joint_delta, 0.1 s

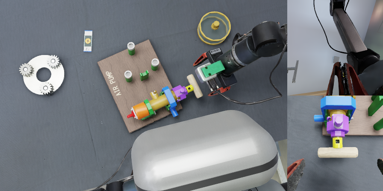R joints 26 125 -49 -3 -57 -27, 321 -153 145, -7 53 -85, 99 17 2, 87. L joints 34 140 -41 41 -14 -64, 89 -41 228, 11 -94 33, 16 35 92, 3. Camera 166 75 1037, 17 -5 -98, -26 -96 0

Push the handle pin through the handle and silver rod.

R500500500500500500501 L492488488445435475497
